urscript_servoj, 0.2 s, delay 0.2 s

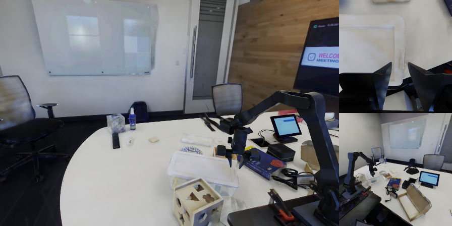R joints 15 120 73 -45 0 46, 344 93 152, -3 -1 -100, -51 -86 3, 36. Camera -228 616 671, 89 -28 -35, -28 -96 4
servoj([0.2638, 2.0972, 1.2799, -0.7847, 0.0045, 0.8006])
rq_move(148)

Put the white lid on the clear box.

servoj([0.2163, 1.9329, 1.3251, -0.9995, 0.0056, 0.7582])
rq_move(102)
